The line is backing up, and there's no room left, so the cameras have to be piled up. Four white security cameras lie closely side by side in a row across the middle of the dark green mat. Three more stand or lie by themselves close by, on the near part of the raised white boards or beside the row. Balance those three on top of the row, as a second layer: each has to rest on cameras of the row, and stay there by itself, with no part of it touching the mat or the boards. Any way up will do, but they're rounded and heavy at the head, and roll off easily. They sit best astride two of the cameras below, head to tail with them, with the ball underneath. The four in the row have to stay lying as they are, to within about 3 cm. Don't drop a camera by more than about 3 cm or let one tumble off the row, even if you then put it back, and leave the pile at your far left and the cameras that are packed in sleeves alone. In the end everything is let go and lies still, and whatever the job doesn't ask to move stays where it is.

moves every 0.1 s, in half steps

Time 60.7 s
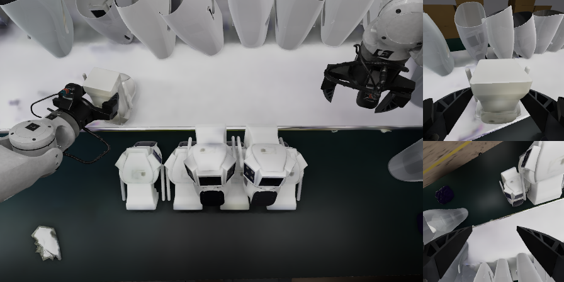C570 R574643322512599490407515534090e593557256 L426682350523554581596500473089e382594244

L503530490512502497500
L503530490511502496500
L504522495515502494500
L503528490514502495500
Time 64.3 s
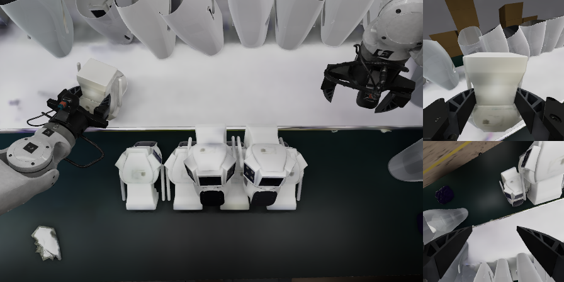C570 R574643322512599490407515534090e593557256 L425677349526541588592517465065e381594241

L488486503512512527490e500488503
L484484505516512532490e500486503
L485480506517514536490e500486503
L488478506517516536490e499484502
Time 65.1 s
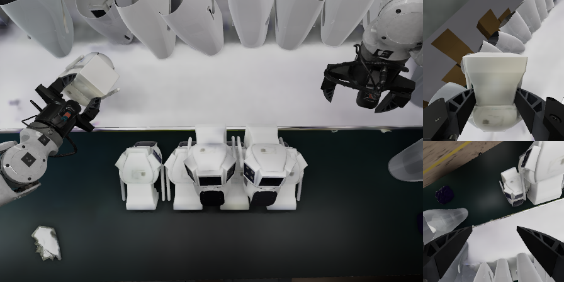C570 R574643322512599490407515534090e593557256 L421667349530530590559569458065e381587241

L498460499528522542490e500480500
L505458494529526540490e500480497
L511460489529528538490e500480497
L512460484529528538490e500478497
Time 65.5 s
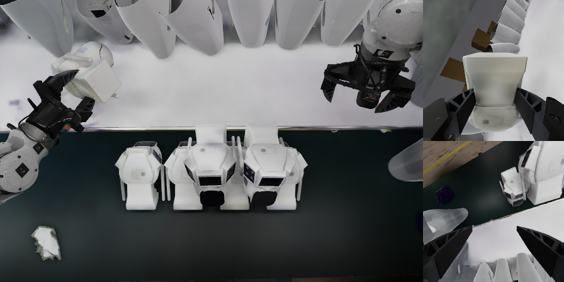C570 R574643322512599490407515534090e593557256 L424660346541522588528589465065e380584240

L516462477529530538490e499478494
L520464470529530535490e499478494
L523470464528532532490e499480494
L526474457528534532490e499480494
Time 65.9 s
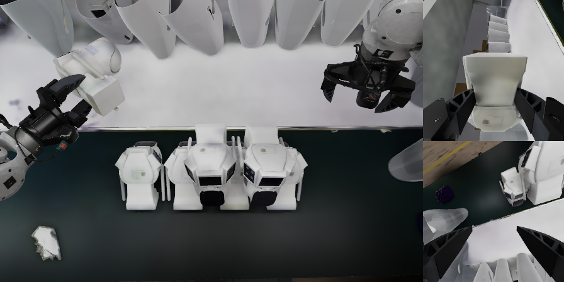C570 R574643322512599490407515534090e593557256 L429654339558517580497598481065e380579239

L522480452527536531490e501480493
L523484444524536528490e499480492
L521490440522536524490e499480492
L520494435520536523490e499482492
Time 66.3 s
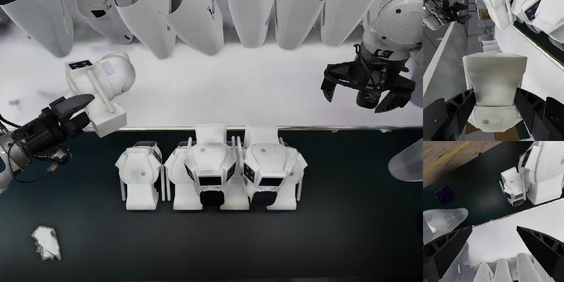C570 R574643322512599490407515534090e593557256 L435652326575518564475597501065e380576237

L514500433517536523490e500482490
L512502429515534519490e499484489
L508504428512534517490e500486490
L503508427511534516490e500486490
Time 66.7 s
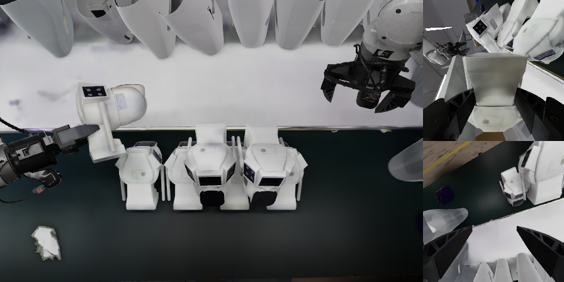C570 R574643322512599490407515534090e593557256 L438654312585524547465592516065e380573235

L498508430509530515490e499488492
L496510434507528513490e499488492
L496508436507526511490e501490493
L494508442504524508490e501492493
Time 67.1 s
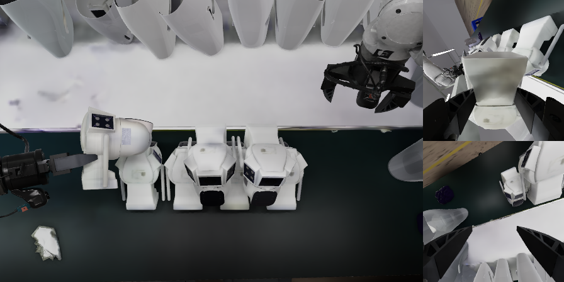C570 R574643322512599490407515534090e593557256 L437657295591532527460587529065e380570233

L492508448502520507490e499492494
L490506457502516507490e499494494
L491506465501514506490e501494496
L496500476502510501490e501496498
